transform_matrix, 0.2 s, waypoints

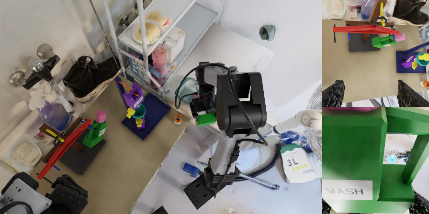R 208 -299 168, -30 6 -95, -44 -89 9, 77. L 205 201 509, 66 -2 -75, 25 -94 24, 55. Camera 71 30 987, 32 -23 -92, -58 -81 0
right matrix: 0.843 -0.444 -0.303 0.208 -0.449 -0.892 0.056 -0.299 -0.295 0.089 -0.951 0.168; gripper: 0.077
left matrix: 0.708 0.252 0.660 0.205 0.347 -0.938 -0.015 0.201 0.615 0.240 -0.751 0.509; gripper: 0.055

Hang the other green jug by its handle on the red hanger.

right matrix: 0.873 -0.380 -0.304 0.203 -0.415 -0.908 -0.054 -0.258 -0.256 0.173 -0.951 0.197; gripper: 0.036
left matrix: 0.701 0.242 0.671 0.207 0.340 -0.940 -0.016 0.200 0.627 0.240 -0.741 0.511; gripper: 0.056
